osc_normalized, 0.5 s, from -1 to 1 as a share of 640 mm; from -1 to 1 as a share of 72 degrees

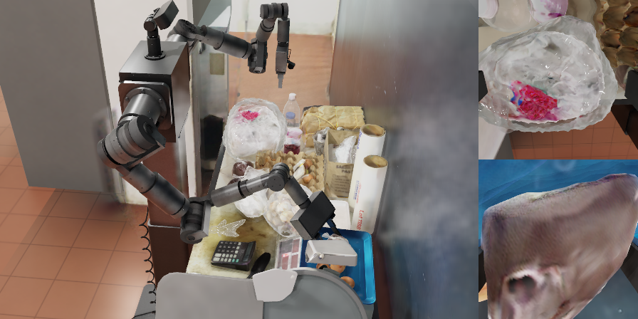R 627 -305 133, 62 -23 -75, 52 84 17, 65. L 420 401 371, 0 -2 -100, -3 -100 2, 80. Camera 449 -1623 1348, -8 82 -56, 99 10 0

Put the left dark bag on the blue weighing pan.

[-0.002, -0.001, 0.001, -0.003, 0.002, -0.006, -1.00, 0.000, 0.000, 0.000, 0.000, 0.000, 0.000, -1.00]
